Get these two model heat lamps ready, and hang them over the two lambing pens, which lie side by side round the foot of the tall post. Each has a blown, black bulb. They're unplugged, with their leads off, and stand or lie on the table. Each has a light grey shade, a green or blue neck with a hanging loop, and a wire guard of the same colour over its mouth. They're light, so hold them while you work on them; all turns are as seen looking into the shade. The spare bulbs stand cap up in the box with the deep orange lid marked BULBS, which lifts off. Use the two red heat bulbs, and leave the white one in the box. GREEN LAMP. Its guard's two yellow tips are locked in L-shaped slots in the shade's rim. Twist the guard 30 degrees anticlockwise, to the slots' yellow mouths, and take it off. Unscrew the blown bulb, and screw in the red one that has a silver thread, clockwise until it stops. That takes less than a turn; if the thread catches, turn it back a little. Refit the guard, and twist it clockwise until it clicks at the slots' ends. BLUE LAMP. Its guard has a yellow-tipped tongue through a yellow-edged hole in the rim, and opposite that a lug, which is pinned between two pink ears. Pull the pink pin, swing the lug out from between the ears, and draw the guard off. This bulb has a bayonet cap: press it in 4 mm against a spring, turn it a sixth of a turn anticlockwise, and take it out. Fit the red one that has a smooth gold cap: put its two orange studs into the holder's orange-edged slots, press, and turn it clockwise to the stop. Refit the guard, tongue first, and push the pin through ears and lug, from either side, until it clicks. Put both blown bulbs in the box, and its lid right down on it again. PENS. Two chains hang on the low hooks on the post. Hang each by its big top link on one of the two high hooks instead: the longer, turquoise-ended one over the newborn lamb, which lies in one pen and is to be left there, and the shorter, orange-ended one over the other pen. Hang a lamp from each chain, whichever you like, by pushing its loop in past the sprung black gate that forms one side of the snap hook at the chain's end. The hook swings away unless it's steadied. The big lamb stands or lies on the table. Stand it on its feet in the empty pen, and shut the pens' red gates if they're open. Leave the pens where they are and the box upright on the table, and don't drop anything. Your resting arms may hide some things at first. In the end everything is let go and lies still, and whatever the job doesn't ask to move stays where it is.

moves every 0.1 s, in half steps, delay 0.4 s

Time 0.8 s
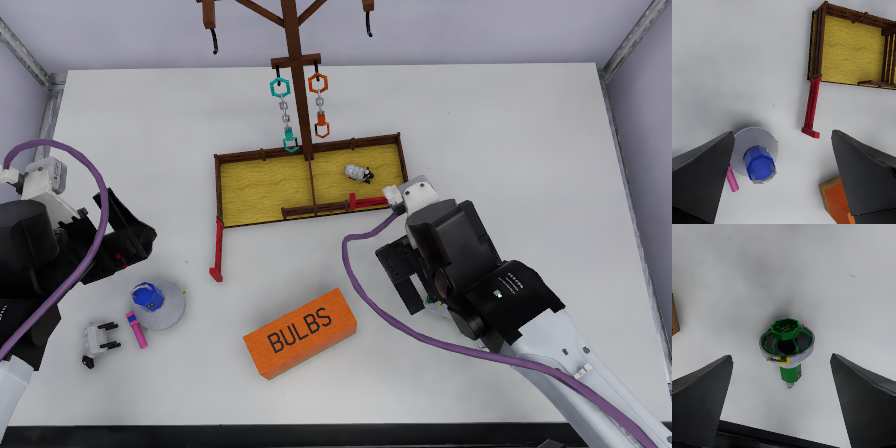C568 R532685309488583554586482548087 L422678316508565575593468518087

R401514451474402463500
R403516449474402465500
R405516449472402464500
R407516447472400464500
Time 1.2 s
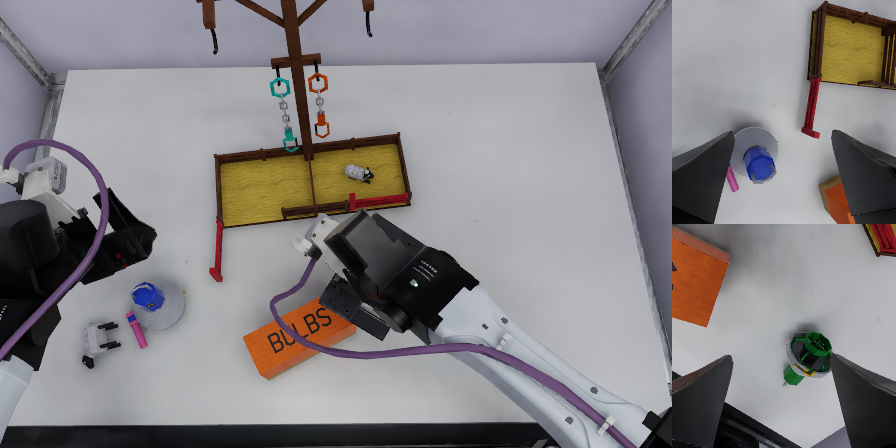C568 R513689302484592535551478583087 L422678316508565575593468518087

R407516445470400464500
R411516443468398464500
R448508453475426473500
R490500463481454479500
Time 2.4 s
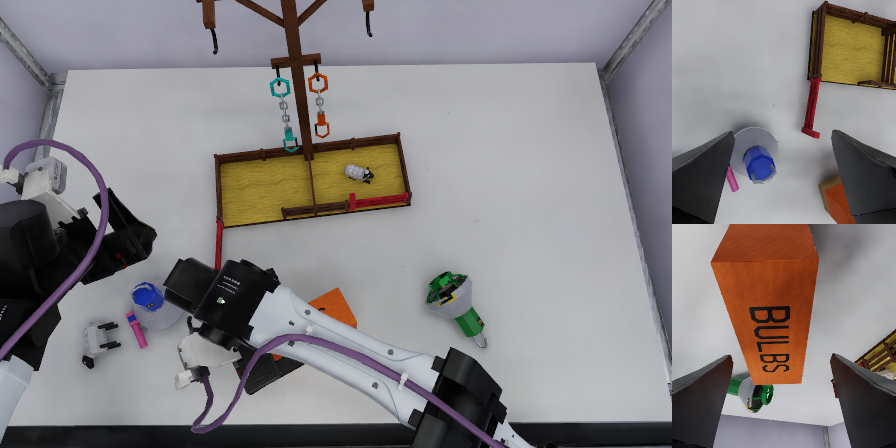C568 R480697287500600500456499590087 L422678316508565575593468518087

R498494502
R498494502
R498494502
R498494502
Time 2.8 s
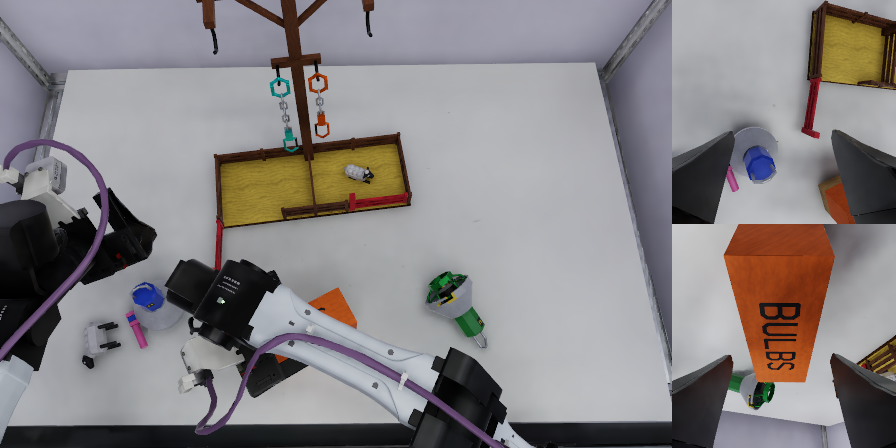C568 R481697286502600498454502589087 L422678316508565575593468518087

R498494502
R498494502
R498496502
R500496502
R500496502
hold
R500496502
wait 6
R502522502
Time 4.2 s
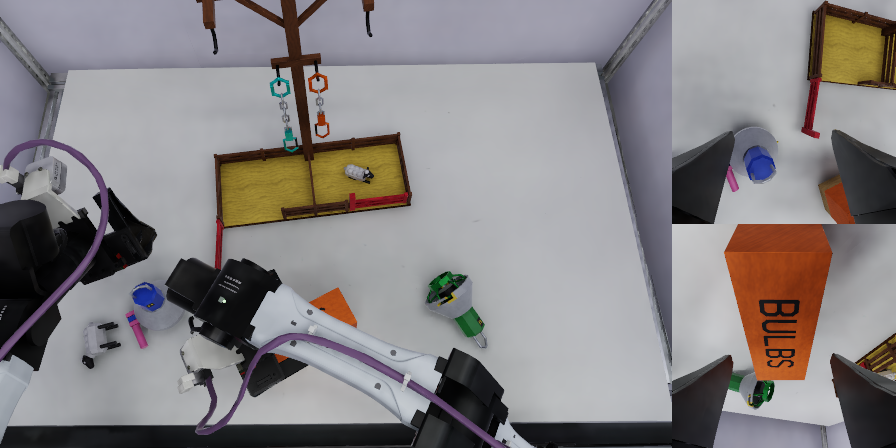C568 R481696286501600499454501589087 L422678316508565575593468518087

R504538504500502500500
R508548504
R504540504
R500534504500502502500
R498530502
R502532498
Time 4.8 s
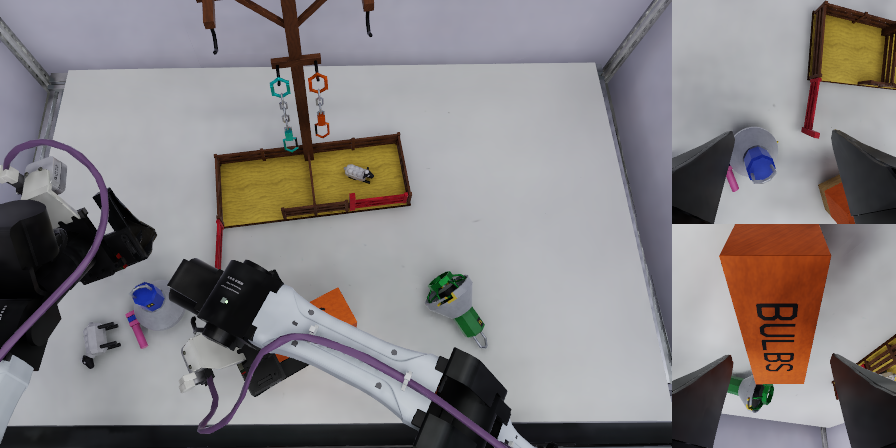C568 R482698287500600499455501589087 L422678316508565575593468518087

R504530498
R502528498500500502500
R504526496
R504524496
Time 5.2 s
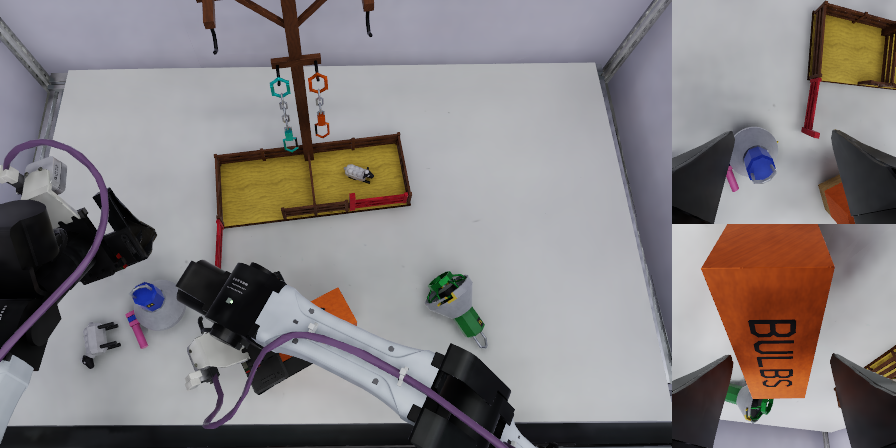C568 R482702287500600499456500590087 L422678316508565575593468518087

R502520498
R502516498
R502512496
R504510494
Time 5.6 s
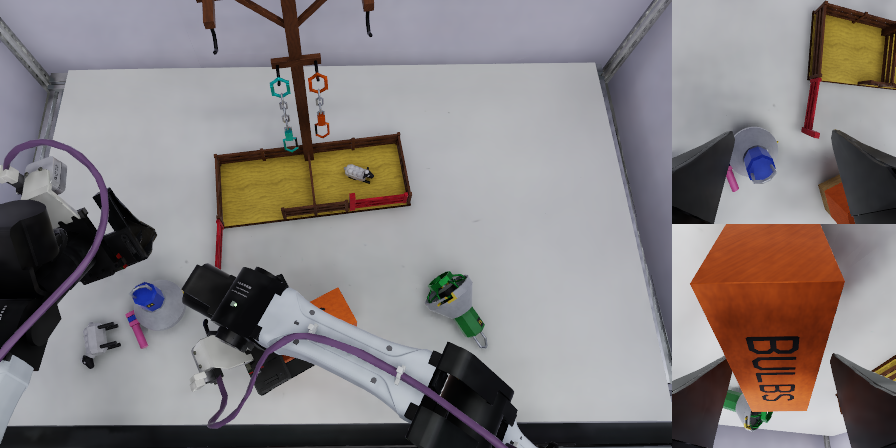C568 R482706287499600500456500590087 L422678316508565575593468518087

R506510494
R506510494
R506510494
R504506496
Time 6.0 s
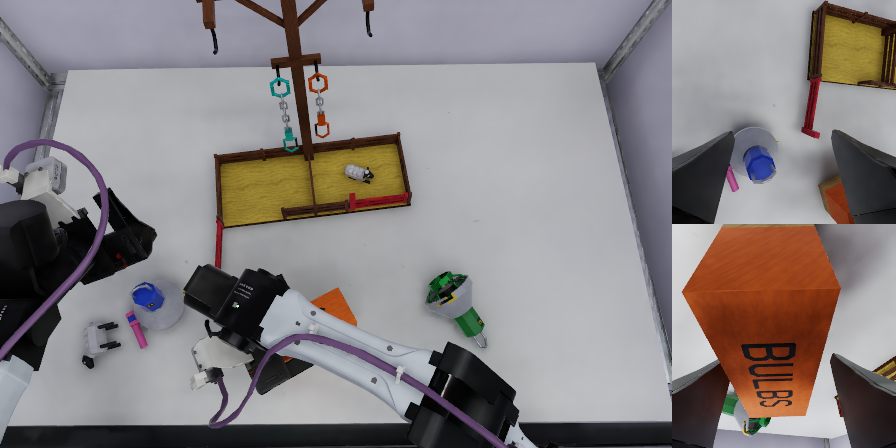C568 R482707288498600501456498590087 L422678316508565575593468518087

R502502498
hold
hold
R500500500500500500460
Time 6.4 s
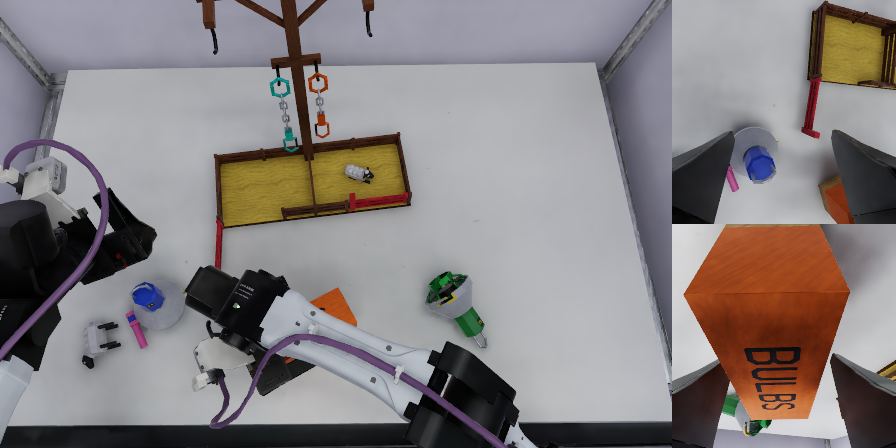C568 R482707287498600500456499590087 L422678316508565575593468518087

R500500500500500500460
R500500500500500500460
R500502500500500500460
R500502500500500500460
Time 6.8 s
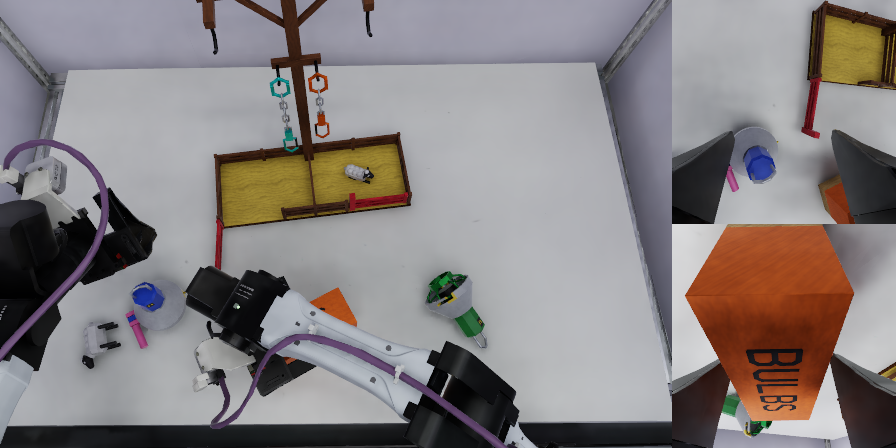C568 R482708287499600499456500590081 L422678316508565575593468518087

R500502500500500500460
hold
hold
hold
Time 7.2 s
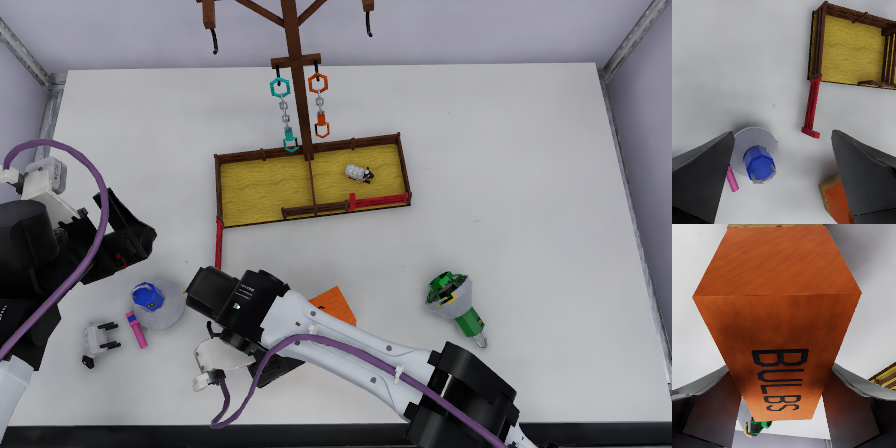C568 R482708287499600499456500590062 L422678316508565575593468518087

hold
R502462500
R502422500
R502382500
R504360500
R554376495496506494490
R603402490493510486490
R651444490489522481490
R667454495493532486490
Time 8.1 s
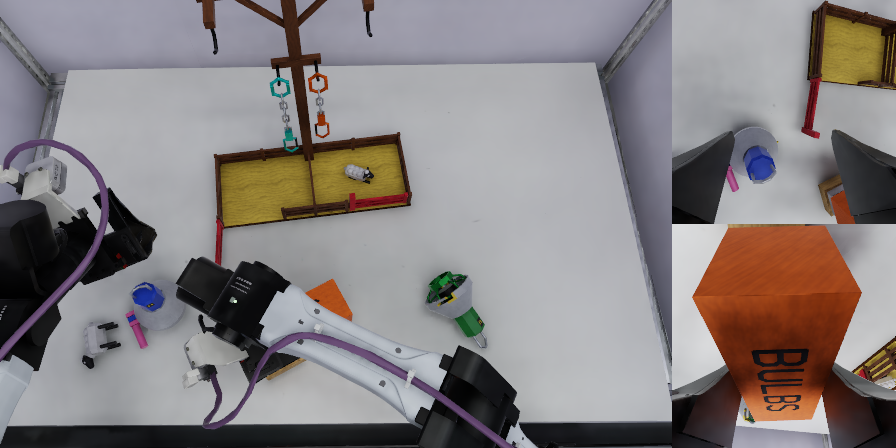C568 R480696288494600502456496590062 L422678316508565575593468518087

R670470499496540492490
R658484505500546496490
R650504510500550498490
R641514518502552498490
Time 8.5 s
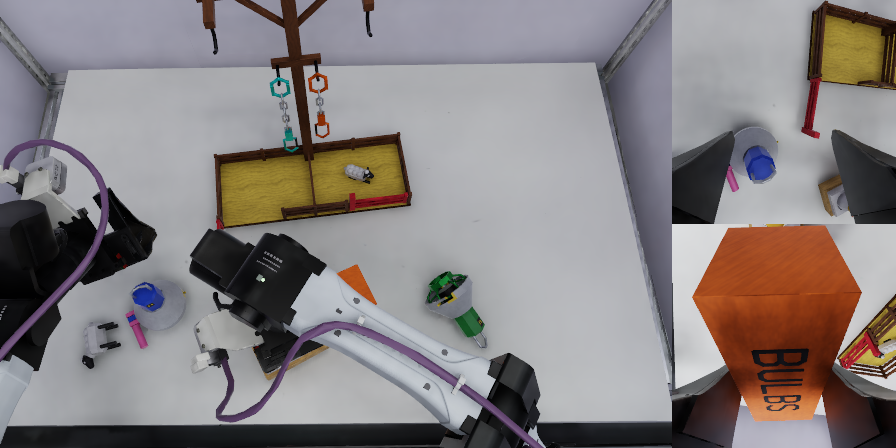C568 R492683289496600500462498593062 L422678316508565575593468518087

R637520521502554498490
R635520521504556500490
R635524521504556500490
R637526521502556498490
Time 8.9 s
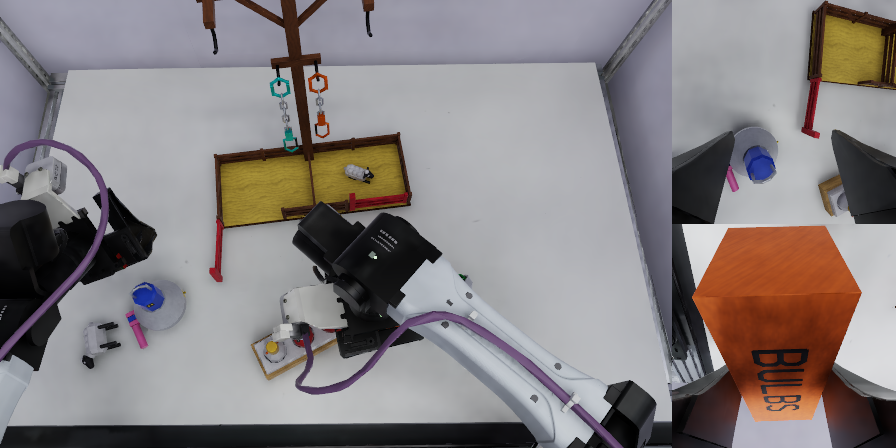C568 R520680289499600499486501599062 L422678316508565575593468518087

R637530521502554498490
R637534523502552498490
R637542521500552498490
R637544525502550498490
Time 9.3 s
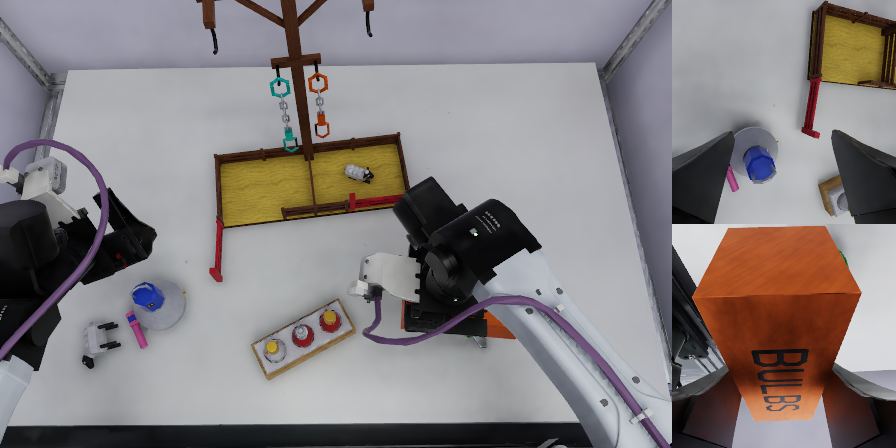C568 R544683292499600499517501599062 L422678316508565575593468518087

R631556527502552498490
R627568529500552498490
R573598528496540498490
R521620525496528498490
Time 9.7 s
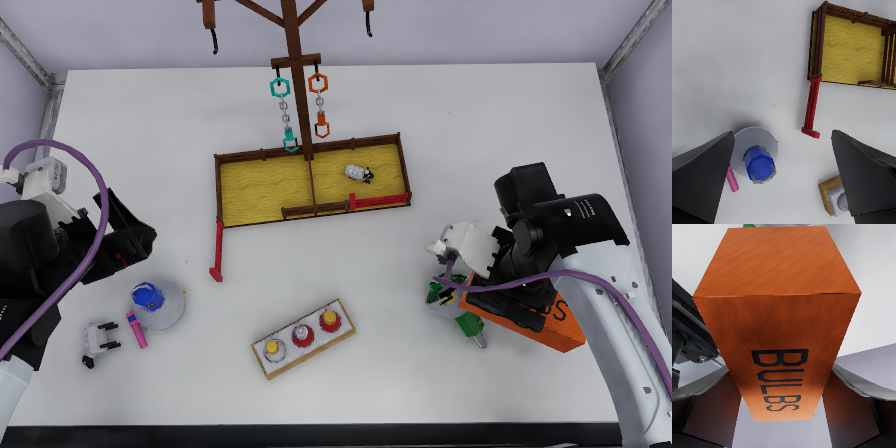C568 R567689294499600499550502587062 L422678316508565575593468518087

R489622521498514498490
R485610523502508498490
R494570528504504498490
R499542526
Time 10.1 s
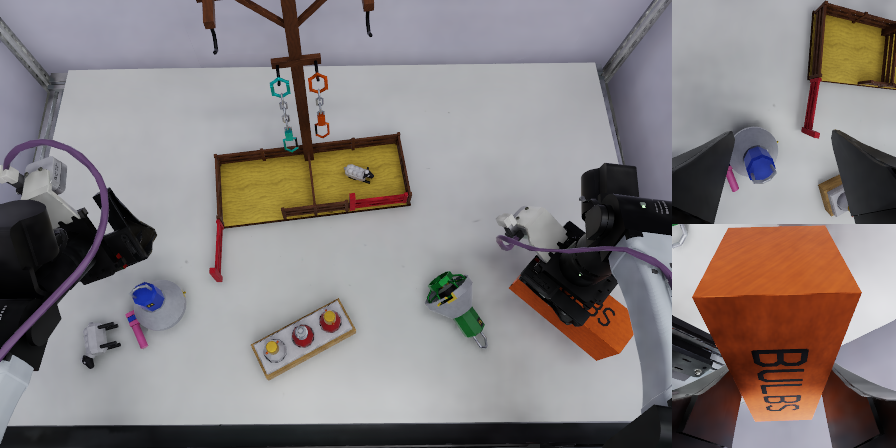C568 R586698296499600500572501569062 L422678316508565575593468518087

R499520522
R497514512
R496512506
R496512502
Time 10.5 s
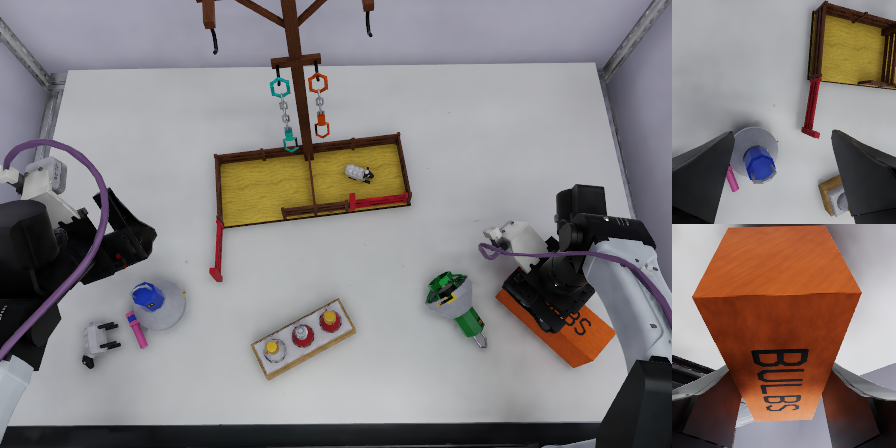C568 R584713297499600499575502566062 L422678316508565575593468518087

R496512502
R496506502
R498502504
hold
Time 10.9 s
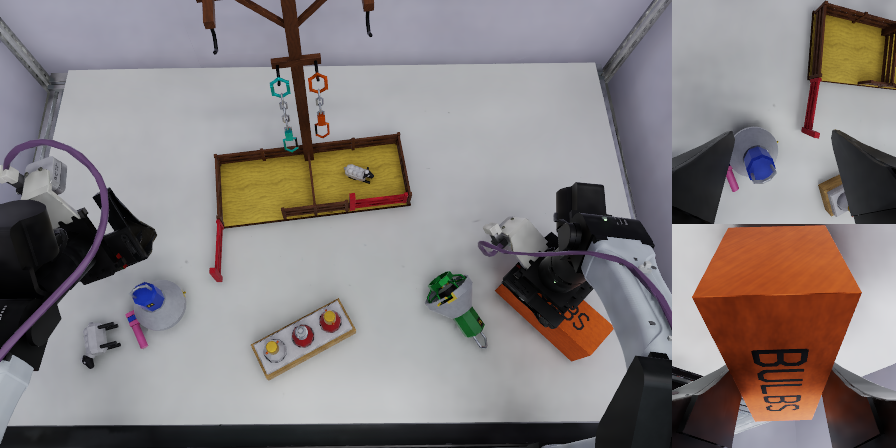C568 R584714299499600501575500566062 L422678316508565575593468518087

hold
hold
hold
hold
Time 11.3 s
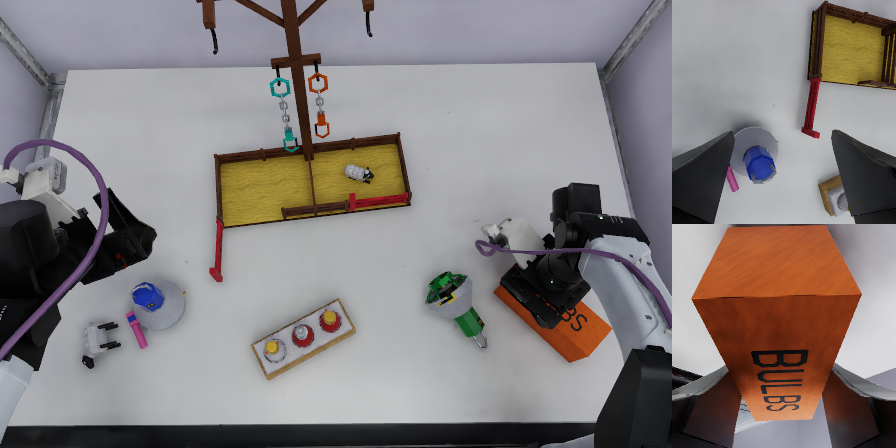C568 R584714299499600500575501566062 L422678316508565575593468518087

hold
R500502500500500500525
R500502500500500500525
R500502500500500500524
hold
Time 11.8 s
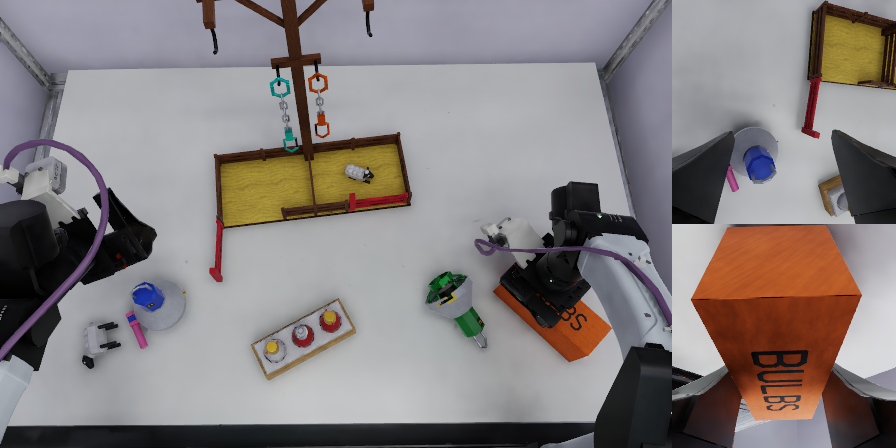C568 R584714299499600499575501566062 L422678316508565575593468518087

R500494500
R500494500
R500494500
R502454498
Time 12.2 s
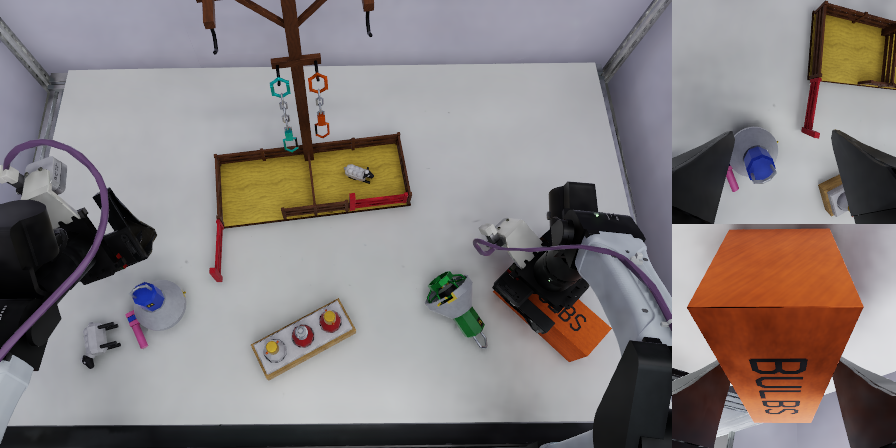C568 R584716299499600498575502566086 L422678316508565575593468518087

R502414498
R473388513514500493493
R445380525525500487493
R408400531535502482494
R392418540541506478500
R391430552549514481492
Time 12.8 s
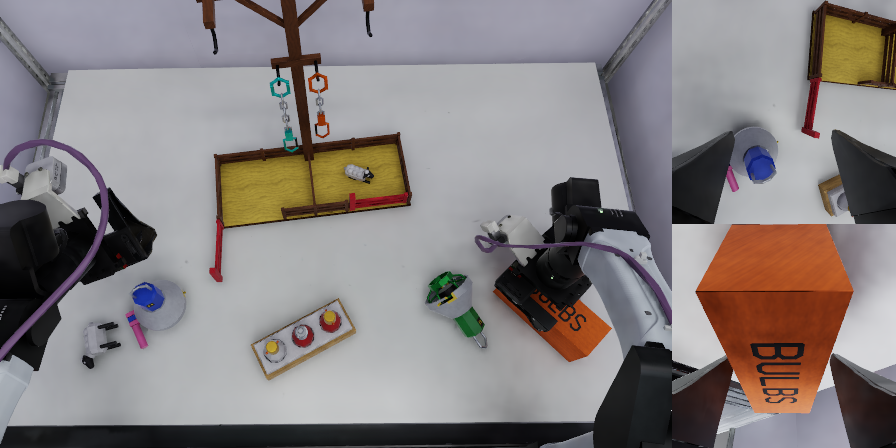C568 R584711300499600500575501566085 L422678316508565575593468518087

R394430564559520483492
R396424578569524490487
R395418586576526496492
R391412592580528504487
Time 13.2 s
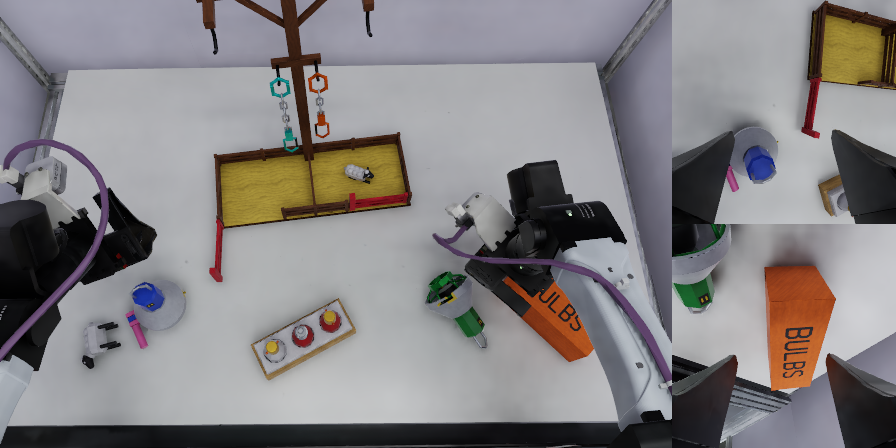C568 R567696305505599516570485569078 L422678316508565575593468518087

R391410594582528510492
R387408596581528520487
R385412598579526524492
R382418600576526532494
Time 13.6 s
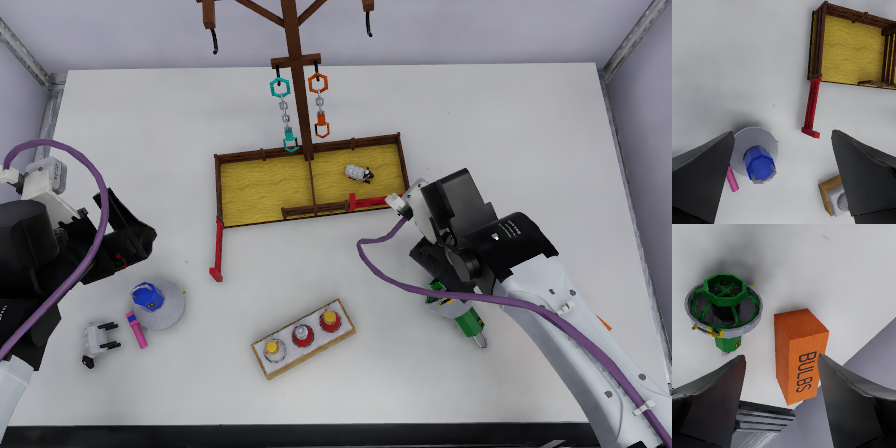C568 R548689313510591540570465562063 L422678316508565575593468518087

R378416600576524538500
R376412599574522546500
R372404599575522554500
R368398599573520562500
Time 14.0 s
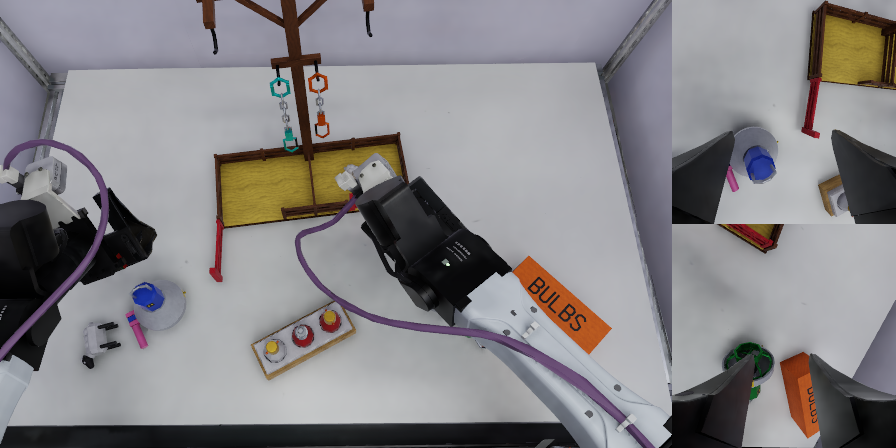C568 R529678322506574567577454544049 L422678316508565575593468518087

R369396597570518568500
R367392593564516574500
R367388589562514579500
R388400606552512573500
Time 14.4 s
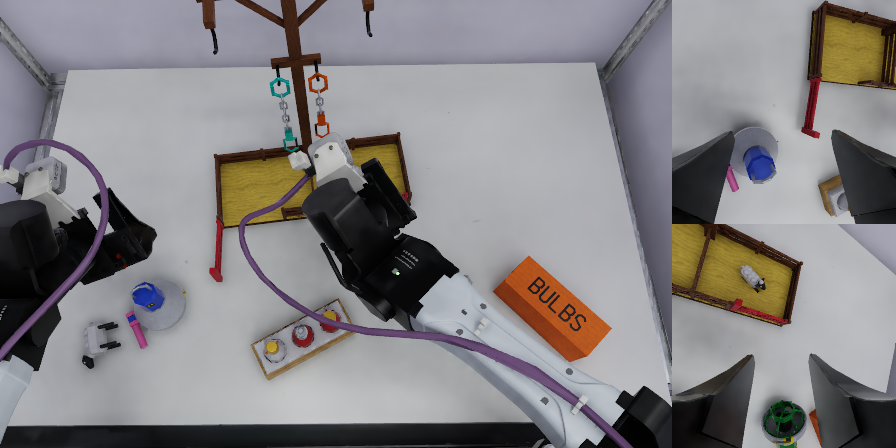C568 R509671333498553585586458528049 L422678316508565575593468518087

R411414623545510565500
R453434600532510546500
R483452563522508531500
R504462530513506521500
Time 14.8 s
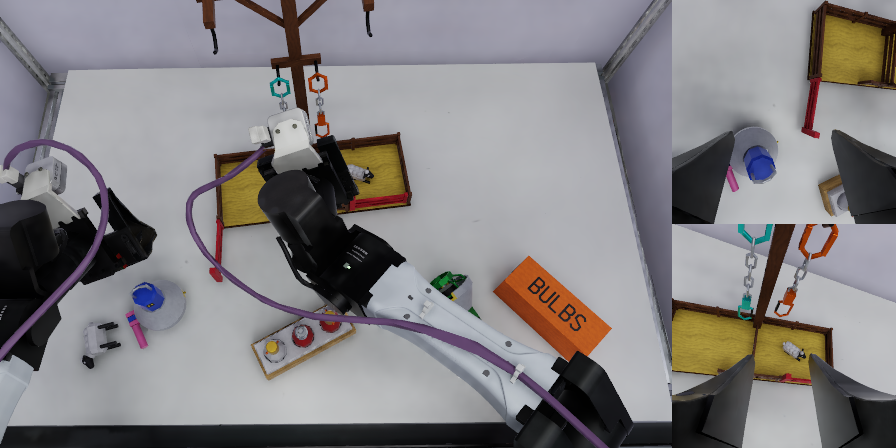C568 R489662345489528595596480518049 L422678316508565575593468518087

R505460518513504517500
R503464514511504513500
R505464514511504513500
R507470514509504511500
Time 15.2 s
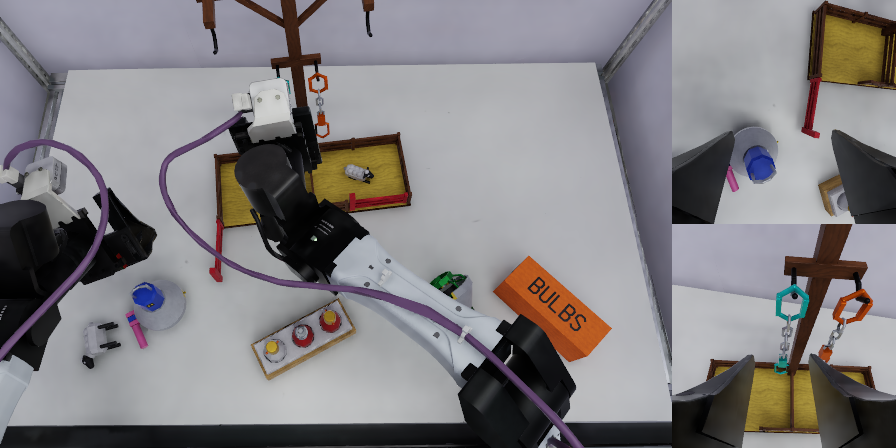C568 R479657356487515598599495514049 L422678316508565575593468518087

R507478510506504506500
R506488506
R502496502
R500504500
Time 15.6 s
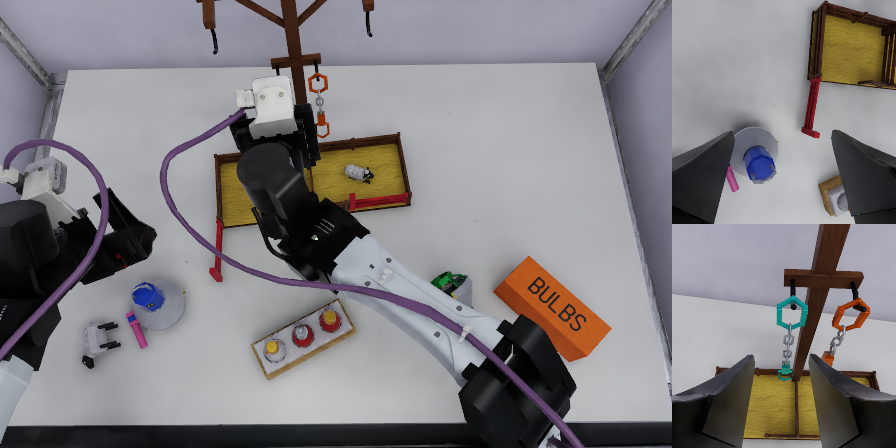C568 R479654357487512598599499514049 L422678316508565575593468518087

R500508498
R500510498
R500510498
R500510498
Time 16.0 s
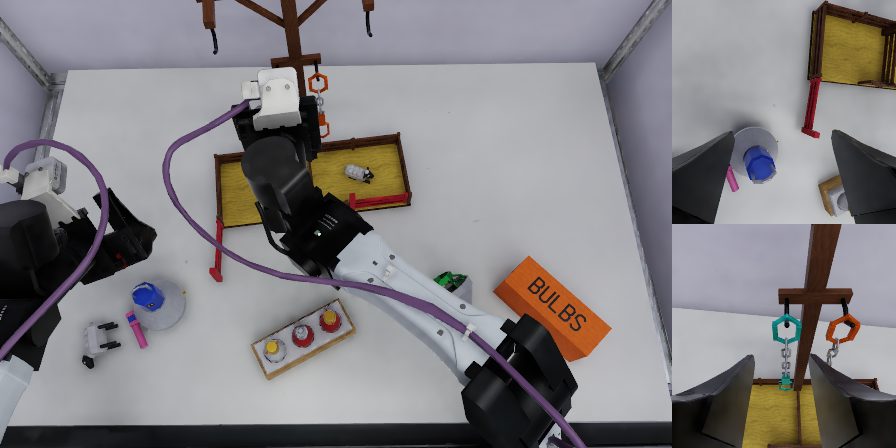C568 R480651358487509599599502513049 L422678316508565575593468518087

R500510498
R500510498
R500510500
R500510500
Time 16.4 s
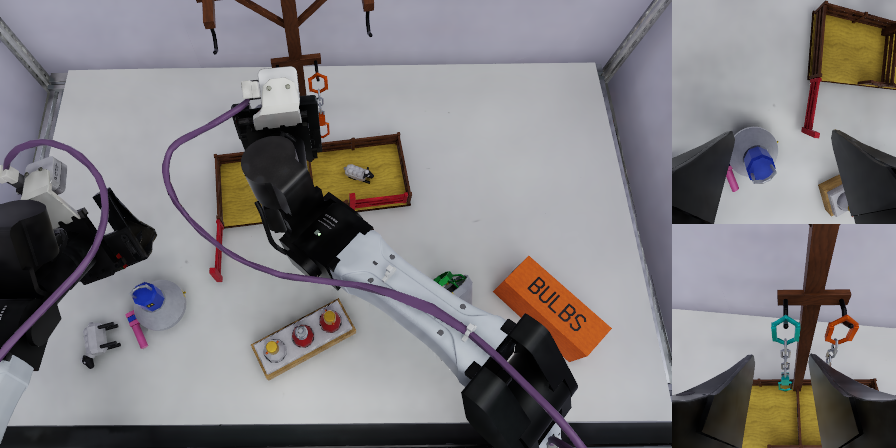C568 R480651358488508599599502512049 L422678316508565575593468518087

R500508500
R498506500
R500504500
hold
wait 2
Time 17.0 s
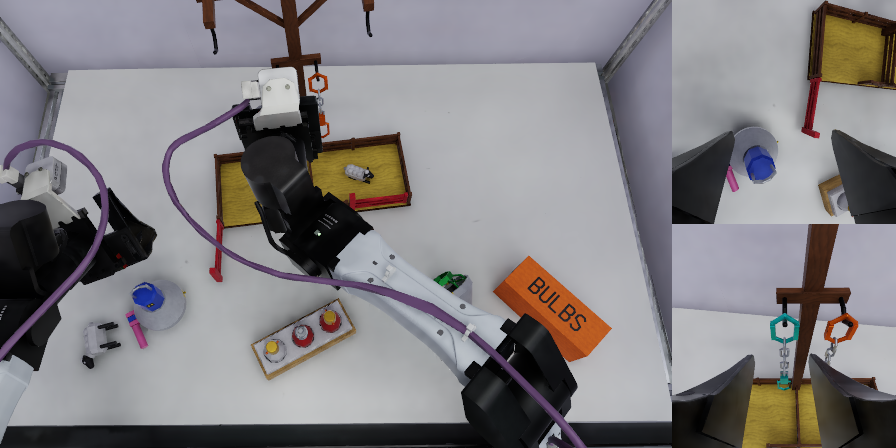C568 R480652358488509599599501512049 L422678316508565575593468518087

hold
R499500516
R498500528502500502500
R498502536
R502502530
R503498526
R499492520
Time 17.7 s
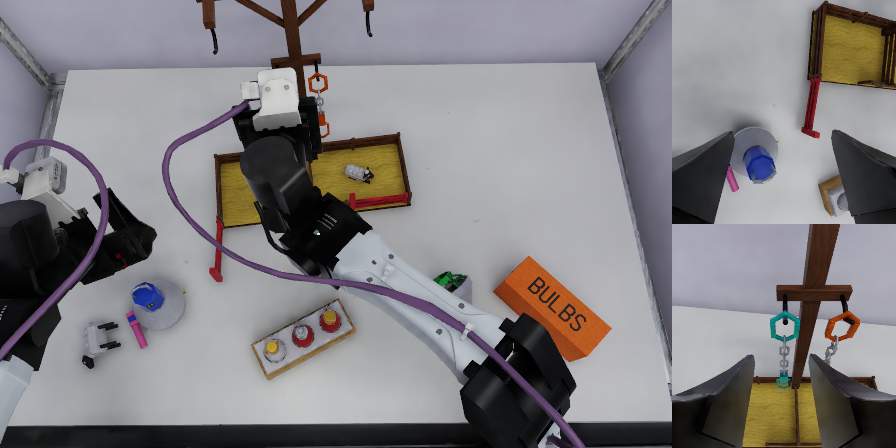C568 R480652358488510599599501512049 L422678316508565575593468518087

R497490522
R497494522504498500500
R499500524
R499500524
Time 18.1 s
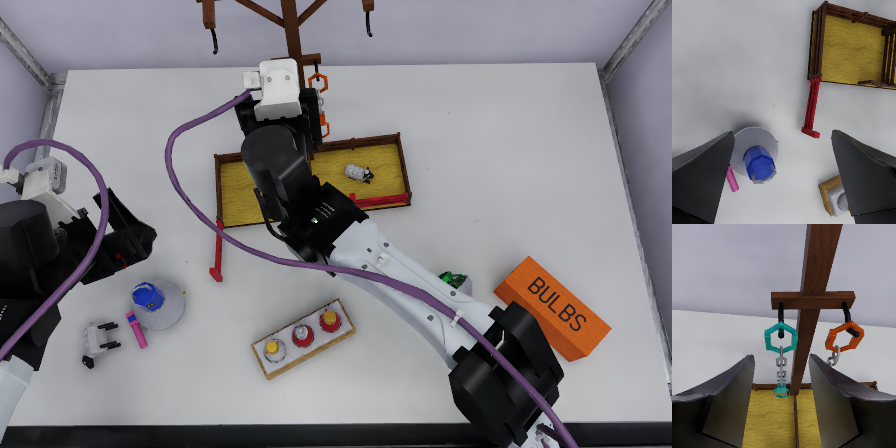C568 R480654363490510599599501510049 L422678316508565575593468518087

R499494520
R499490512
R500488506
R500490504
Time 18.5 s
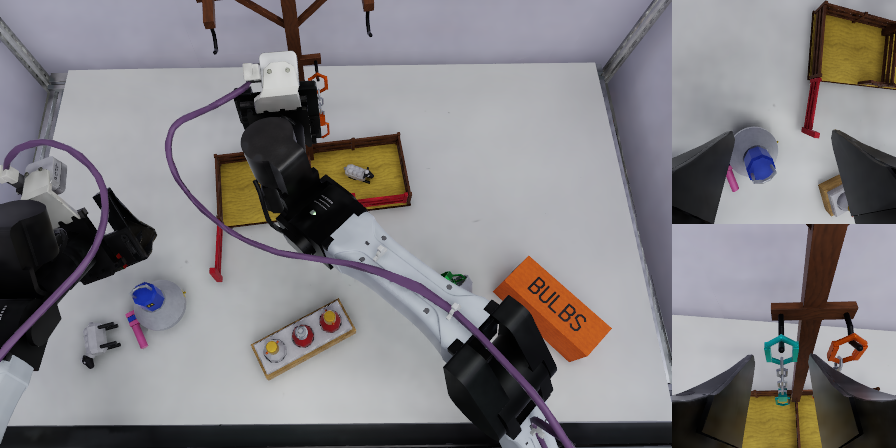C568 R480654366490509599599502510049 L422678316508565575593468518087

R500490504
R500490504
R500490504
R500490504
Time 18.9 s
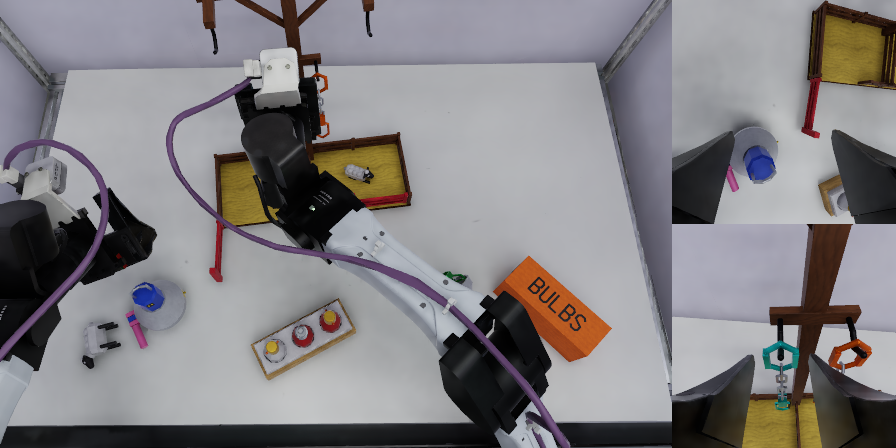C568 R480654368490509599600502510049 L422678316508565575593468518087

R500490502
R500494500
hold
hold
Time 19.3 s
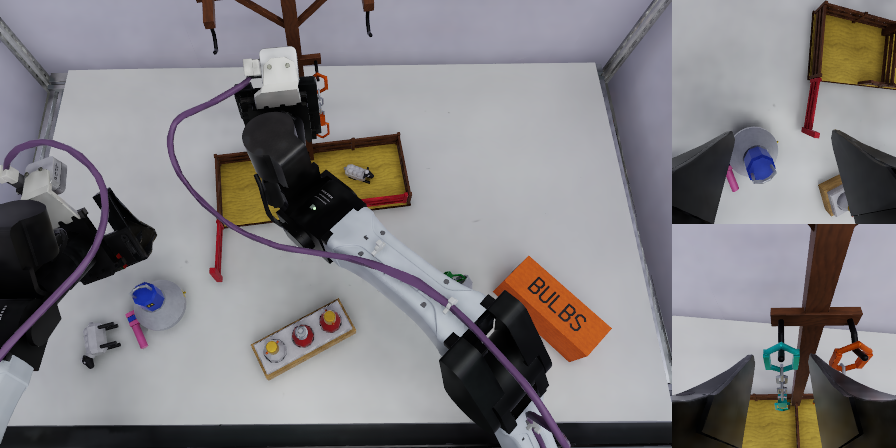C568 R480654368489509599599501511049 L422678316508565575593468518087

R500498500500500502460
R500498500500500502460
R500498500500500502463
R500498500500500502474
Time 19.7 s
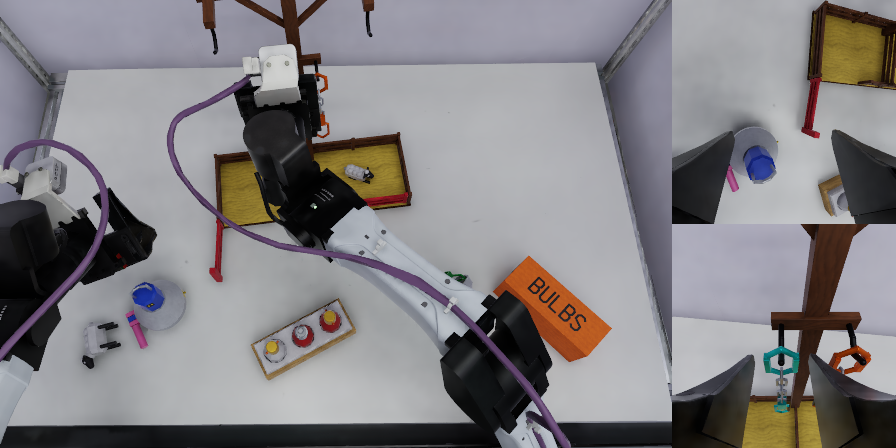C568 R480653368489508599599501511049 L422678316508565575593468518087

R500498500500500502474
R500498500500500502474
hold
hold
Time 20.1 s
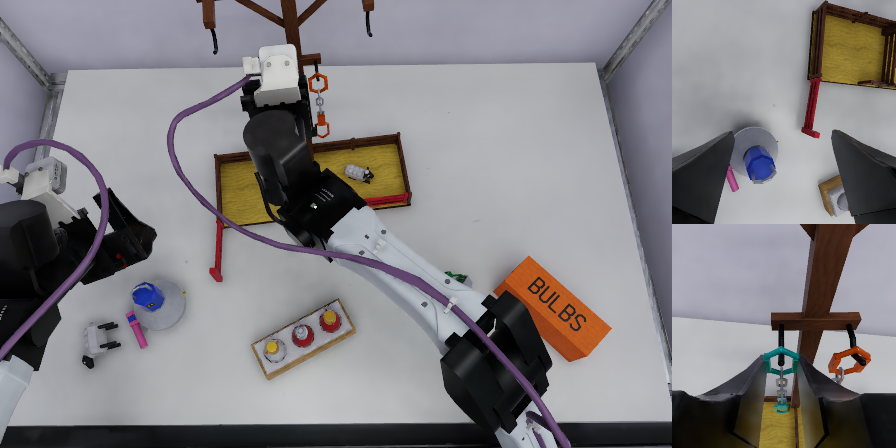C568 R480653368489508599599501511027 L422678316508565575593468518087

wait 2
R496478494
R495460488
R498456466
R501462446
R522466427
R537452408
R541440416
R568420434504504504490
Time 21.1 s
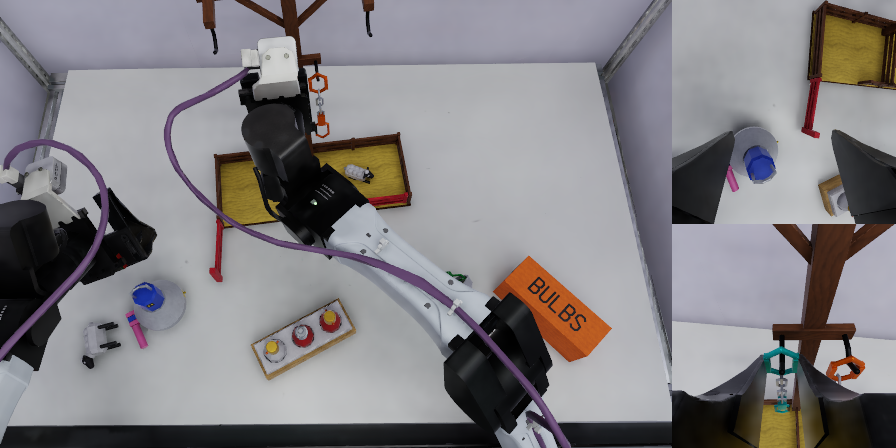C568 R480650368489508599599502511027 L422678316508565575593468518087

R589410451504504504490
R606408462
R616404468
R613404480
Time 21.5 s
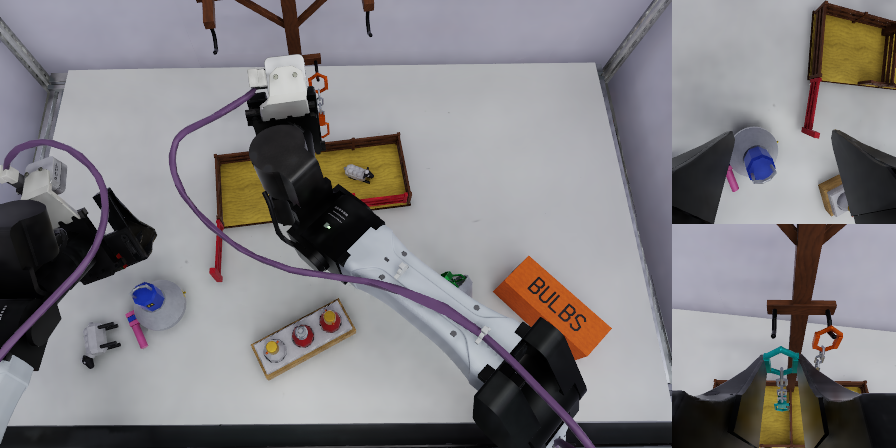C568 R483646358487509599599501513027 L422678316508565575593468518087

R603414486496498496490
R564440497494496494490
R536460502494494494490
R514480503496494494490
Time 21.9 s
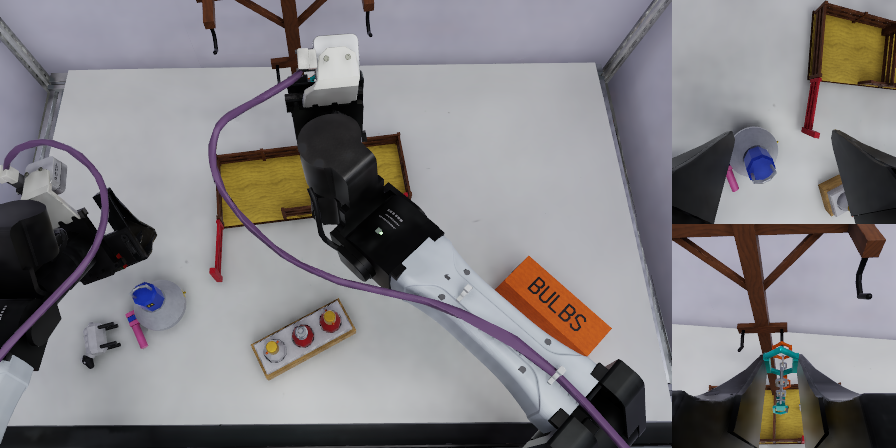C568 R498630354490506599599504510027 L422678316508565575593468518087

R504496504494494494490
R501504510494496494490
R505502514496498494490
R505504516496498494490
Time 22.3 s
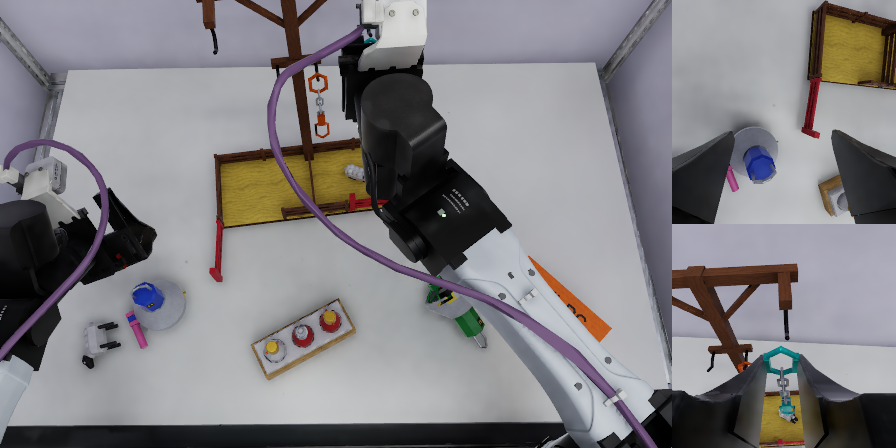C568 R510620355491506599600505509027 L422678316508565575593468518087

R503506516496498494490
R501506510496498494490
R498506506496500494490
R498508502498500494490
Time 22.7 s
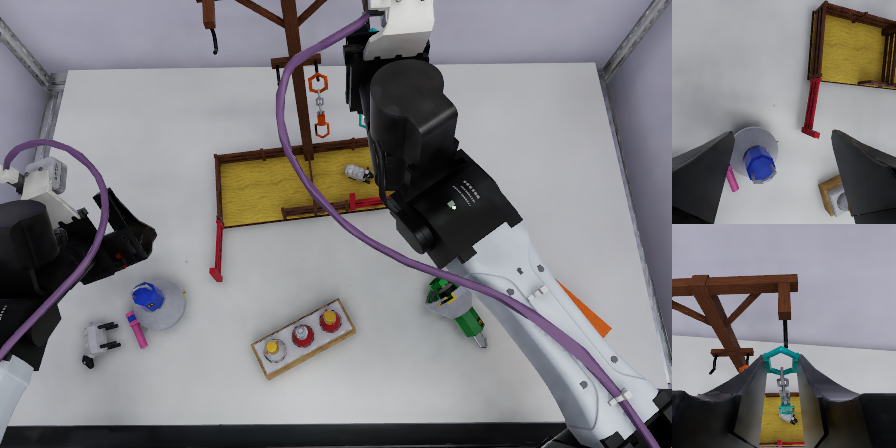C568 R510618357489506599599505511027 L422678316508565575593468518087

R498508502
R498510502
R498510502
R498508502
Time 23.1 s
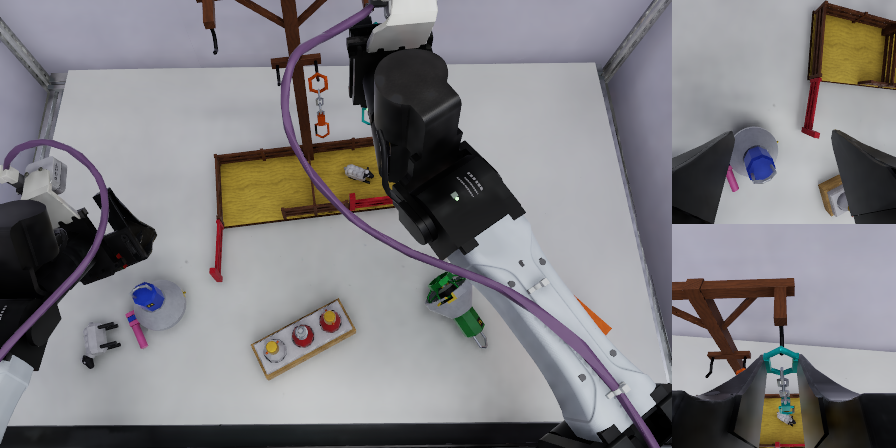C568 R511617358488507599599505511027 L422678316508565575593468518087

R498508502
R498508502
R498506500
R500504500
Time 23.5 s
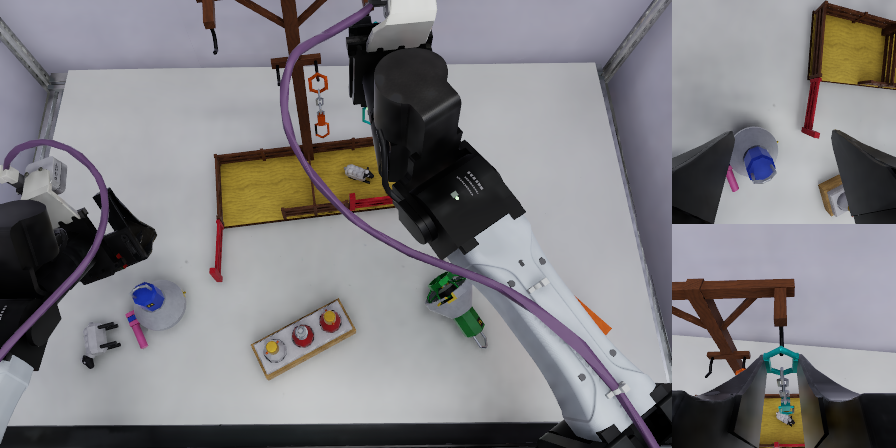C568 R511617358488507599599504511027 L422678316508565575593468518087

hold
hold
hold
hold
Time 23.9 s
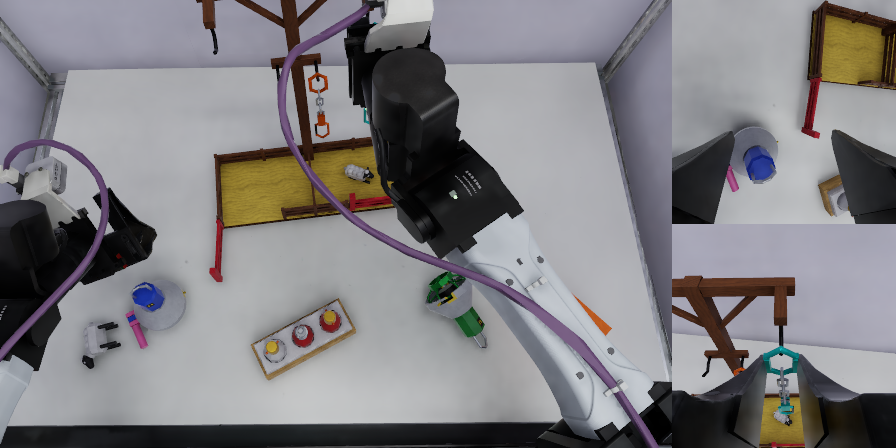C568 R511618358488507599599502511027 L422678316508565575593468518087

hold
hold
hold
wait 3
R498504508
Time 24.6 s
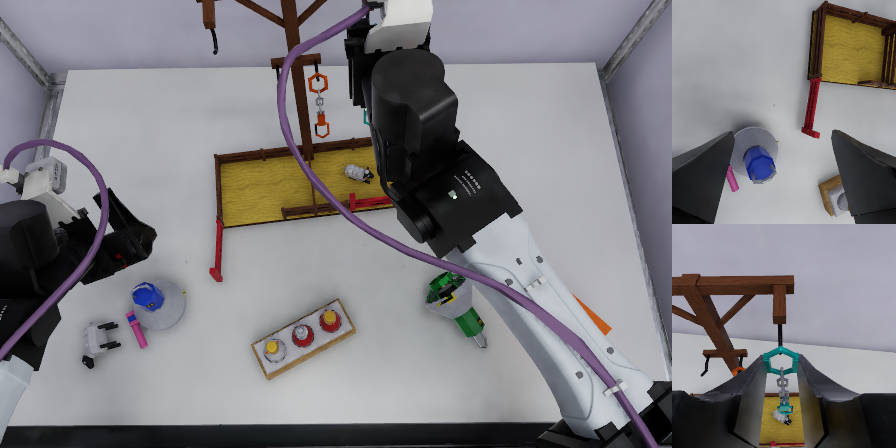C568 R511618359489508599599502511027 L422678316508565575593468518087

R497510516
R497516522
R492520528
R496522530
R496520530
R497508522
R495506518
